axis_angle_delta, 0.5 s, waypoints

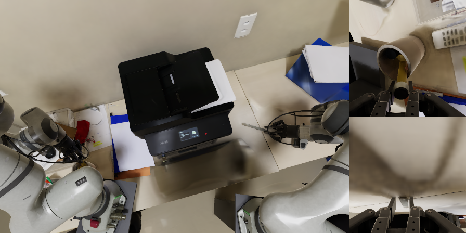R 458 -476 15, 19 77 -61, -97 24 0, 27. L 159 547 148, -39 -29 -87, 90 8 -43, 26. Camera 75 -13 1127, 35 9 -93, 11 -99 -5

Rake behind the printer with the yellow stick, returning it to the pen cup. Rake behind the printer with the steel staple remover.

right position: -0.2 0.1 0.7; rotation: -0.24 0.40 0.89 0.6; gripper: 0.0
left position: 0.4 0.2 1.1; rotation: -0.64 0.19 0.74 0.3; gripper: 0.0
